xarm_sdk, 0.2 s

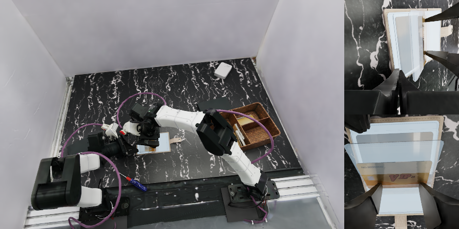R 274 97 22, -1 30 -95, 100 -2 -1, 55. L 241 180 17, 49 -68 -54, -10 -66 75, 0. Camera -143 26 891, 54 -4 -84, -10 -99 -2
right.set_servo_cartesian([273.6, 97.1, 21.9, -179.2, -17.7, 88.5])
right.set_gripper_position(513)
left.set_servo_cartesian([240.8, 180.4, 17.4, 125.9, -22.7, 19.8])
left.set_gripper_position(0)

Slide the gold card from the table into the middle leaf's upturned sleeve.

right.set_servo_cartesian([271.6, 100.7, 24.0, -178.3, -19.0, 89.1])
right.set_gripper_position(523)
left.set_servo_cartesian([236.0, 184.0, 8.8, 128.2, -21.3, 19.5])
